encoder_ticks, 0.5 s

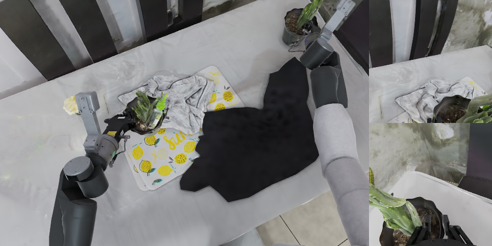R joints 39 28 7 -47 46 22 -34, 618 -633 103, 59 -60 -54, -79 -55 -26, 21. L joints -32 37 34 -102 -73 48 15, 553 84 176, 65 -52 -56, -46 -85 26, 8. Camera 194 68 973, 31 -14 -94, -42 -91 0
2495,2370,2127,1517,2576,2299,1658,21,1688,2470,2436,887,1219,2592,2220,8

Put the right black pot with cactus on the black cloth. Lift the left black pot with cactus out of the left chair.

2436,2360,2152,1395,2601,2350,1599,22,1688,2470,2436,887,1219,2592,2220,0
